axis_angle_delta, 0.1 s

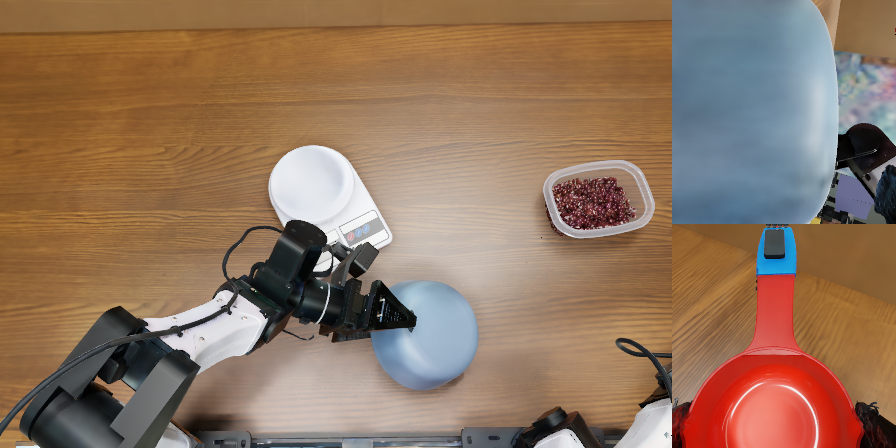R 150 -508 185, 41 -72 -56, -87 -50 1, 64. L 175 -54 103, -22 -90 -37, -1 -38 93, 85. Camera 40 11 904, 34 1 -94, -1 -100 -2

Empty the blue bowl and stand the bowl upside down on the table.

right position: 0.0 0.0 0.0; rotation: 0.60 -0.55 -0.58 0.1; gripper: 2.4
left position: 0.6 0.7 -3.1; rotation: 0.69 -0.72 -0.06 6.3; gripper: 8.5
